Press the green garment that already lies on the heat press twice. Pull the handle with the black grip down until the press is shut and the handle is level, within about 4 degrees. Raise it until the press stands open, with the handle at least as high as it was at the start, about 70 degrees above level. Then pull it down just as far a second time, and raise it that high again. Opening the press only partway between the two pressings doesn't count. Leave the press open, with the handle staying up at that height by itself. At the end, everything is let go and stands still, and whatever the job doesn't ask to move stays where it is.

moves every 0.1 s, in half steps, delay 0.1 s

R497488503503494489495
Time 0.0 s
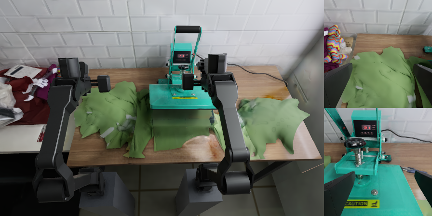C557 R542651387493565576600502508087 L428654380495566575600499508086

R493476507508488479495
R493474507508488479500
R494476505508488479496
R494474508510488478500
R494476508508488479500
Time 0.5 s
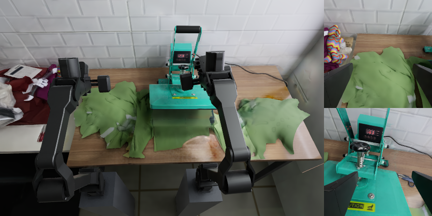C557 R540647389494562578597486518075 L428655380495566575600499508086

R493474507508488479500
R493472507508488476500
R494476505508488479500
R494474508508488479490
R493472507510488478490
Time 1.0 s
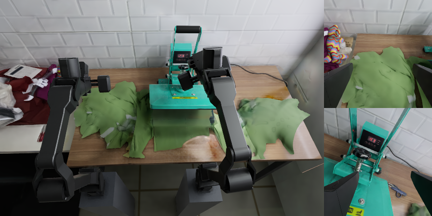C557 R538641391496557582590466528066 L428655380495566575600499508086

R493472507509488481500
R494476505508488479496
R493470507510488475494
R493474507508488479500
R493474507508488479496
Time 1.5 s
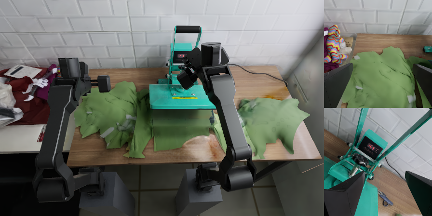C557 R536635393497552586577447535062 L428655380495566575600499507086

R493472507510486478495
R491474505509488481500
R494476505508488479500
R494472508508488476500
R493474507508488479500
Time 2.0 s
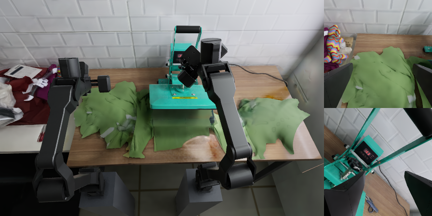C557 R534629394496546588562432539057 L428655380495566575600499507086

R493474504509488481500
R493472507510486478500
R493472507508488479500
R493474507508488479500
R491470505510488478500
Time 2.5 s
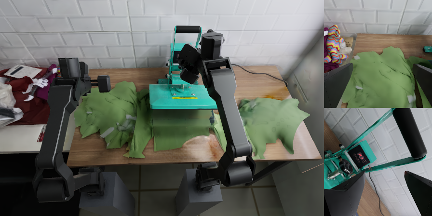C557 R532624396493541591546420540057 L428655380495566575600499507086

R491476505508488479500
R491474505508488479500
R491472505510486478500
R494474505508488479500
R493476507508488479500
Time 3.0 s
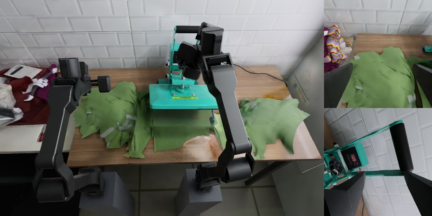C557 R529618397489536592524411538057 L428655380495566575600499507086

R493472507510488478500
R493474504508488479500
R491474505508488479500
R491472505510486478500
R494474505508488479500
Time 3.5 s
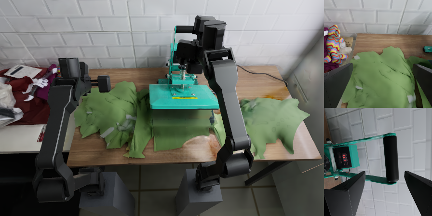C557 R528613399486533593506406534057 L428655380495566575600499507086

R497486503505494490500
R497494500
hold
hold
hold
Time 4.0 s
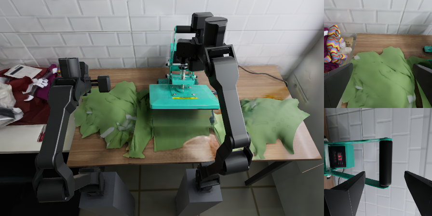C557 R527610400483531593498405532057 L428655380495566575600499507086

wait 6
R499504511
R499502523
R496504531499502499500
R497504524
R496504522500502500495
R496506525500500500495
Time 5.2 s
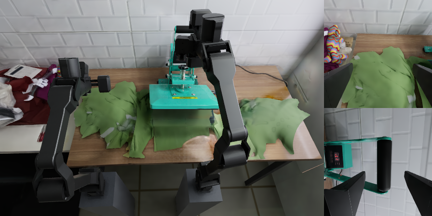C557 R526611405485532594498405532055 L428655380495566575600499507086

R494506529
R496508522
R496508522500500500494
R494506527500500500494
R494510529
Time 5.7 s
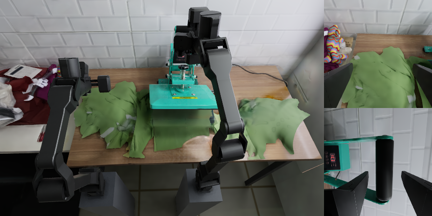C557 R525613411485531594499405531045 L428655380495566575600499507086

R498508521
R496506517
R495504515
R497502511500500500474
R498504504500500500474
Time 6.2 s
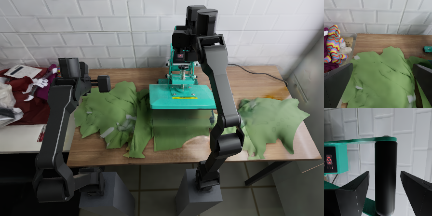C557 R524614415485532594499405532038 L428655380495566575600499507086

R500500500500500500489
hold
R497498500500500500495
R500498500500500500495
R499500496500500500505
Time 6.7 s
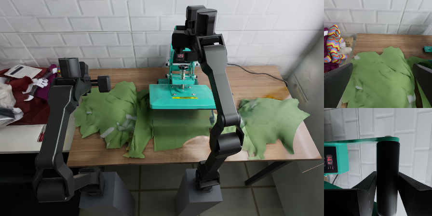C557 R524615416485532594498405532025 L428655380495566575600499507086

R499502490
R500508482
R498512474
R499512472
R499512472
